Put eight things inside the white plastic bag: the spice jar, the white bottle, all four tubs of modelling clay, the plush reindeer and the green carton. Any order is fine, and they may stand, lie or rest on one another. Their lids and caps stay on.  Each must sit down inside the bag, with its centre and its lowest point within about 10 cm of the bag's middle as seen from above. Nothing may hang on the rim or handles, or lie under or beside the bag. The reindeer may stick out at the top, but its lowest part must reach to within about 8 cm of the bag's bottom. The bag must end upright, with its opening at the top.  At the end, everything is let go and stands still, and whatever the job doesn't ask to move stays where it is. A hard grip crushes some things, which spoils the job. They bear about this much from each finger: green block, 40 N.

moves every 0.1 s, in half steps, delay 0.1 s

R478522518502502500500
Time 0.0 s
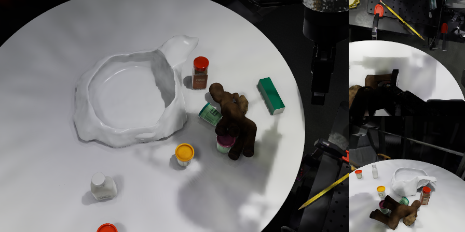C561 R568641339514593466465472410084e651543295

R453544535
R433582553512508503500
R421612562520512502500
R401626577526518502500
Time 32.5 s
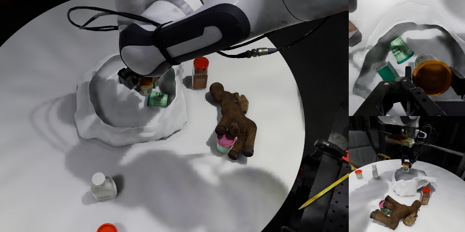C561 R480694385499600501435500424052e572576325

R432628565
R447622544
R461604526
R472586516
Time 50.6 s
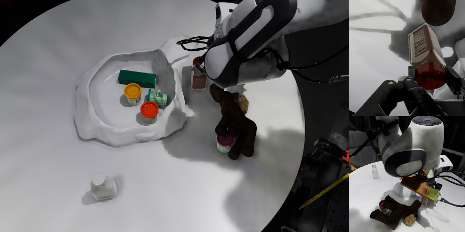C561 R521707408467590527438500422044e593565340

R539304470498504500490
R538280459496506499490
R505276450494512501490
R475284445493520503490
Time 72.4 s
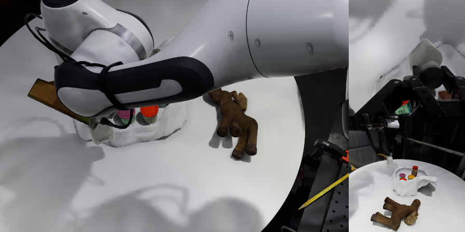C561 R459680358498600496410499543032e564580312

R487496673510468494490
R480540649510472494490
R474570627510476494490
R474594589510482494490
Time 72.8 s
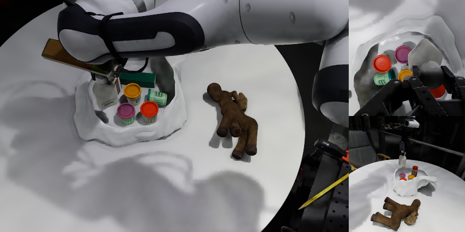C561 R459683380497600496405499530032e562589322

R475602558510488494490
R478594536510492494490
R478580528509496496490
R478564528509498498490
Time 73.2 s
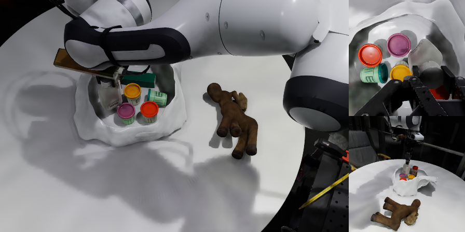C561 R458699384501600496404502526032e559601328

R479552530510498500490
R486534528510498502490
R491522523510498502490
R496512518508498502490
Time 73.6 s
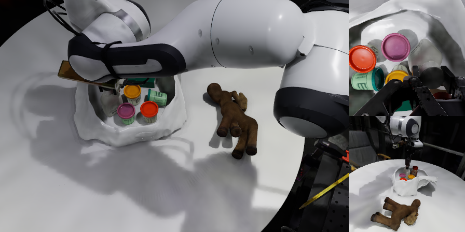C561 R458707386500600497403501526032e558607329

R501510513506500499490
R504508511506500499490
R504508511506500499490
R504508511506500499490
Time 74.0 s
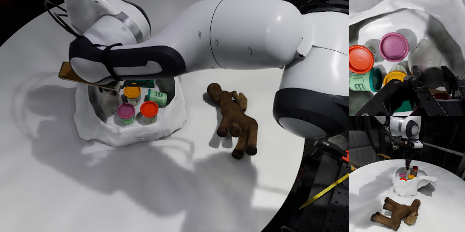C561 R458708386500600497403501526032e558608329

R504508511506500499490
R504508511506500499490
R504508511506498499490
R504508511506498499490
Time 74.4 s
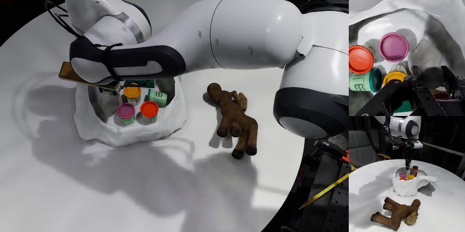C561 R458708386499600498403500526032e558607329

R504508511507498497490
R504508509507498497490
R504506509505500497490
R504498509505500497490
R504490509505500497490
R510490510505500497490
R515490514505500497490
R516494512505498497490
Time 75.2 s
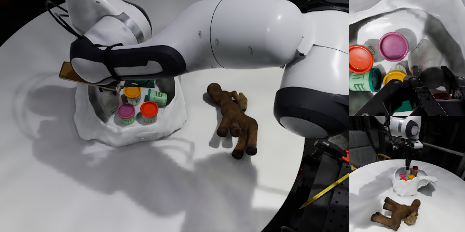C561 R458708386499600498403500526032e558607329

R514500511505498497490
R512504511505498497490
R512508509505500497490
R510508508505500497490
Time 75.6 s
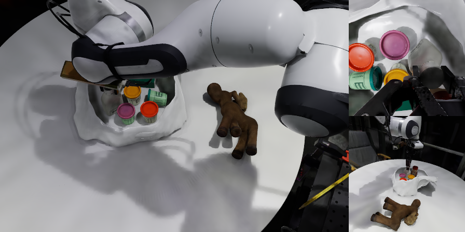C561 R458708387499600498403499526032e558606329

R510508508505500497490
R510508508505500497490
R510508508505500497490
R510508508505500497490
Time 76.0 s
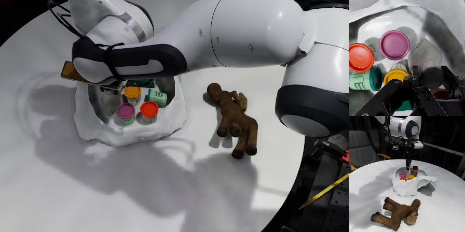C561 R458708387498600498403499526032e558606329

R510508508505500497490
R510506508505500495490
R510506508505498495490
R510506508505498495490
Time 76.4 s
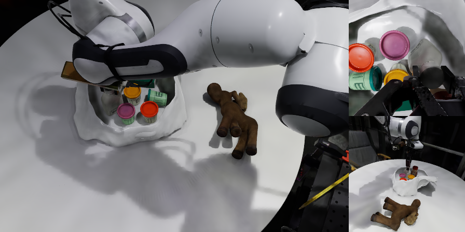C561 R458708386498600498403499526032e558605329

R514500511505498495490
R517492514505498495490
R519494516505500495490
R521496517503500495490
R517502514
R513508513
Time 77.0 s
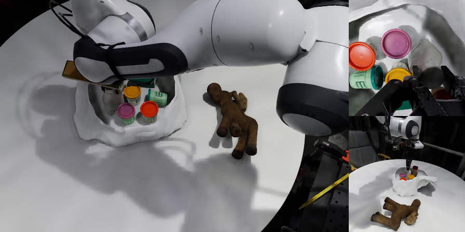C561 R459707387499600498403499526032e558605329

R510508510505498497524
R508506508505498497524
R508504508505498497524
R504498509505498497517
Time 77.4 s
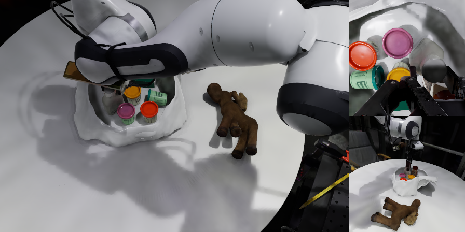C561 R461709387499600498403500526048e558604329

R507462504505498497509
R515432497
R540398494505496497500
R565372494503494495500
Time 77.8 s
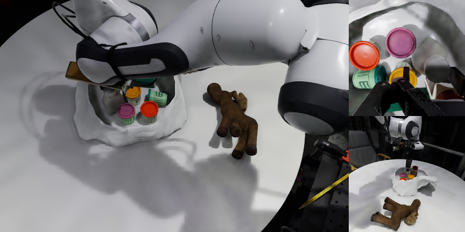C561 R461706387499600498403500526057e560599327

R609378487504490493500
R650396480502486490500
R680426472502482490512
R696448465502482490512
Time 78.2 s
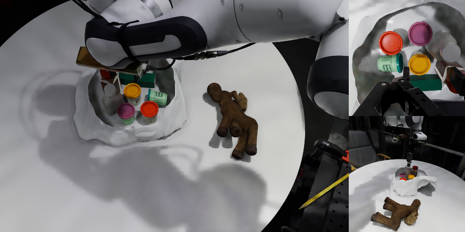C561 R476692386502600498402502520058e567582323

R703466461502482490522
R703474461502482490513
R699482462502480492515
R694488467502480492508
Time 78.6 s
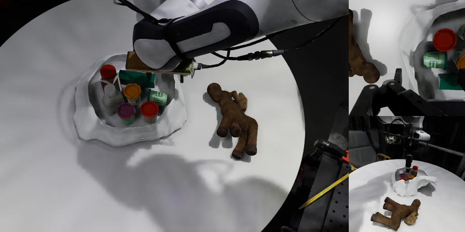C561 R504692381508600498401508512081e579565319

R681494470501482494500
R665500475503484495500
R639506481503486497500
R616510486504486499500
